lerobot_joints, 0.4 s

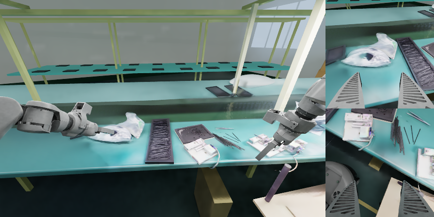R joints 5 -83 -49 -101 22 -73 67, 498 -472 164, 20 12 -97, 53 -85 0, 119. L joints 38 56 -10 -117 -100 74 41, 605 339 223, 71 -10 -69, -14 -99 0, 109. Base. Camera 38 24 643, 89 -1 -45, -2 -100 -1
{"right_j1.pos": 4.6, "right_j2.pos": -83.2, "right_j3.pos": -49.2, "right_j4.pos": -100.8, "right_j5.pos": 22.4, "right_j6.pos": -72.9, "right_j7.pos": 67.1, "right_grip.pos": 99, "left_j1.pos": 37.9, "left_j2.pos": 56.2, "left_j3.pos": -10.0, "left_j4.pos": -116.6, "left_j5.pos": -99.7, "left_j6.pos": 74.4, "left_j7.pos": 40.9, "left_grip.pos": 91, "forward.pos": 0.0, "left.pos": 0.0, "turn_left.pos": 0.0}

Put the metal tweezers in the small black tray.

{"right_j1.pos": 4.6, "right_j2.pos": -83.2, "right_j3.pos": -49.2, "right_j4.pos": -100.9, "right_j5.pos": 22.5, "right_j6.pos": -73.0, "right_j7.pos": 67.1, "right_grip.pos": 99, "left_j1.pos": 37.9, "left_j2.pos": 56.2, "left_j3.pos": -10.0, "left_j4.pos": -116.6, "left_j5.pos": -99.7, "left_j6.pos": 74.5, "left_j7.pos": 40.9, "left_grip.pos": 90, "forward.pos": 17.8, "left.pos": 8.0, "turn_left.pos": 0.1}
